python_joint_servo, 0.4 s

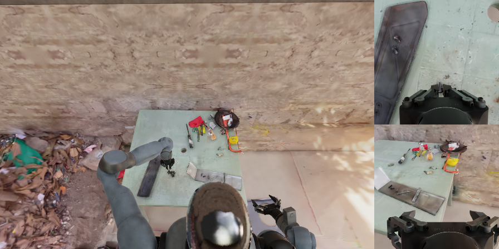R joints -118 72 69 135 26 -29 -30, 292 -326 176, 77 23 -59, 25 -97 -4, 103. L joints -27 -58 90 -72 -161 35 -50, 535 202 26, 0 0 -100, 14 -99 0, 10. Camera -84 56 1256, 64 1 -77, 1 -100 -1
right.servo_j([-2.065, 1.253, 1.208, 2.356, 0.462, -0.506, -0.531])
right.gripper.move(0.103)
left.servo_j([-0.465, -1.004, 1.563, -1.261, -2.813, 0.604, -0.881])
left.gripper.move(0.010)

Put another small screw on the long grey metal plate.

left.servo_j([-0.392, -1.002, 1.487, -1.227, -2.757, 0.619, -0.900])
left.gripper.move(0.009)
